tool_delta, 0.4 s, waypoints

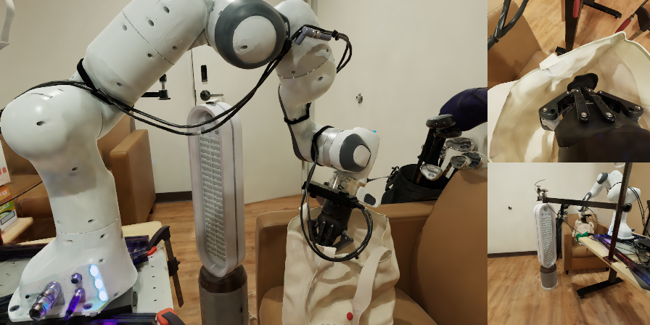R 174 490 744, -41 86 -30, -64 -3 77, 10. Camera 507, -1 29 96, 100 3 0

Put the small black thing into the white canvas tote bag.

R484503514500497501490
